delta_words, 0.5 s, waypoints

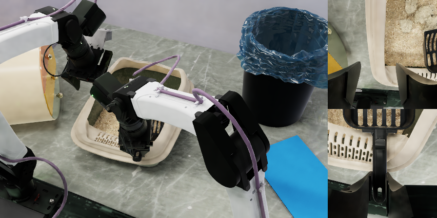R -75 803 616, 6 92 40, 100 -3 -8, 22. L -217 753 799, 10 93 34, 95 1 -32, 59. Camera 903, -1 73 69, 100 2 0

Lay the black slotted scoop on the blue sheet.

R right 24 up 104 near 6 ccw 1 tipleft 1 close 22 L right 0 tipaway 0 open 1
